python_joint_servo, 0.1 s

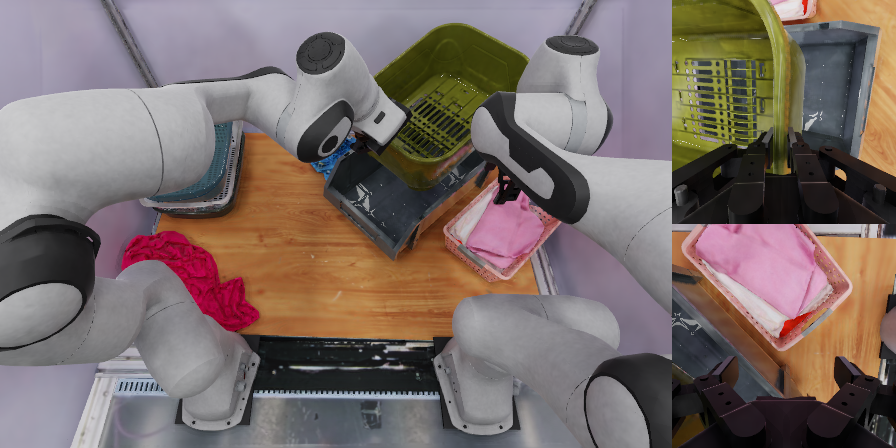R joints -1 -42 -1 -154 -2 112 43, 321 -321 302, -1 -2 -100, -100 -1 1, 85. L joints -50 -19 6 -139 1 151 48, 398 -78 362, 34 -36 -87, -59 63 -50, 10. Camera -161 10 953, 50 2 -86, 1 -100 -1
right.servo_j([-0.019, -0.735, -0.014, -2.695, -0.030, 1.951, 0.754])
right.gripper.move(0.085)
left.servo_j([-0.870, -0.330, 0.110, -2.431, 0.013, 2.627, 0.831])
left.gripper.move(0.010)

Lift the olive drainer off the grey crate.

left.servo_j([-0.866, -0.334, 0.108, -2.392, 0.017, 2.562, 0.827])
left.gripper.move(0.000)
